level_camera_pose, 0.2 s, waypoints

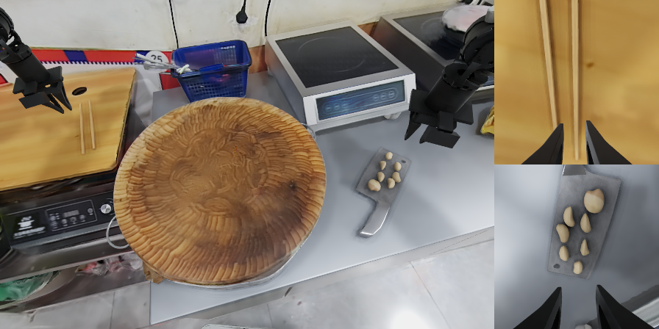R 354 396 343, 0 100 -1, -90 1 45, 28. L -525 379 484, 0 100 0, -90 0 -43, 18. Camera 555, -5 81 58, 100 6 0
R589599336500600499410501545028 L369595371500600500410500457018

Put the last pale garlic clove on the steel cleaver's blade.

R589598335500600500411500546029 L369595371500600499410500457018
